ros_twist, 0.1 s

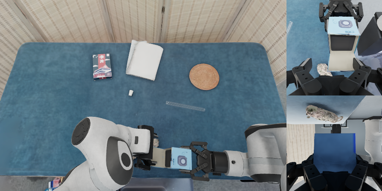R 276 -144 130, 3 100 -5, -100 3 1, 69. L 304 -39 161, -2 -57 -82, -100 3 0, 85. Camera 230 -7 857, 38 3 -92, 5 -100 -1

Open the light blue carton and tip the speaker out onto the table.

right_twist: {linear: {x: -0.002, y: 0.001, z: 0.043}, angular: {x: 0.18, y: -0.02, z: 0.01}}
right_gripper: {position: 0.069}
left_twist: {linear: {x: -0.002, y: 0.024, z: 0.019}, angular: {x: 0.00, y: 0.00, z: 0.00}}
left_gripper: {position: 0.085}
